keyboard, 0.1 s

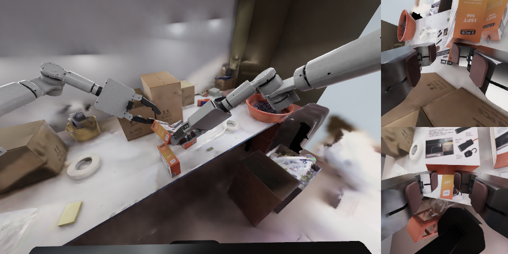R -78 452 455, -70 71 7, 64 57 52, 45. L -205 409 616, 75 63 20, -45 70 -55, 45. Base. Camera 639, -1 62 79, 100 2 0

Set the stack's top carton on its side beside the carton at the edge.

R> a4 r1 s5 k1 j1 x1 L> a3 r2 s4 k1 e1 x1
